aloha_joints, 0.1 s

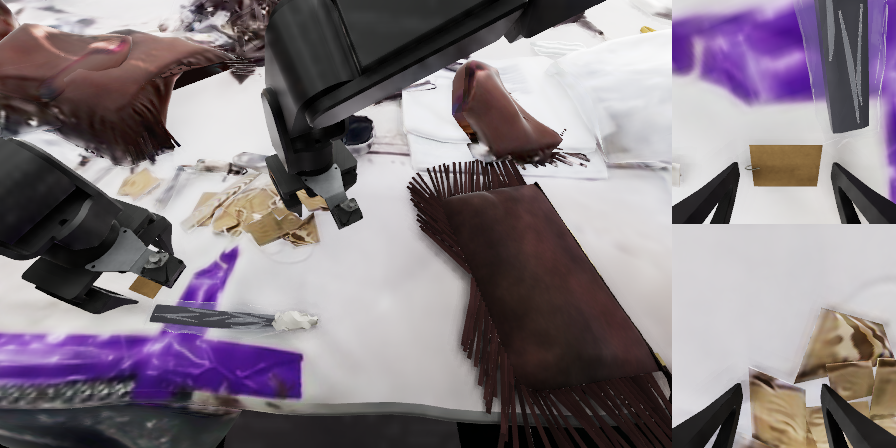R joints -103 -2 112 -104 30 60 -34, 449 58 12, 0 0 -100, -49 87 0, 56. L joints 96 -72 -113 132 65 -45 -69, 328 270 16, 0 -1 -100, -95 31 0, 66. Torso joints 162. Base. Camera 218 23 332, 52 1 -86, 2 -100 0
[1.676, -1.254, -1.975, 2.309, 1.136, -0.782, -1.210, 0.66, -1.797, -0.029, 1.961, -1.809, 0.530, 1.039, -0.600, 0.56, 0.162, 0.000, 0.000, 0.000]

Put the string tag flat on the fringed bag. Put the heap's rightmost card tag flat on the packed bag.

[1.676, -1.254, -1.975, 2.308, 1.138, -0.782, -1.208, 0.66, -1.786, -0.029, 1.969, -1.805, 0.536, 1.036, -0.596, 0.56, 0.162, 0.000, 0.000, 0.001]
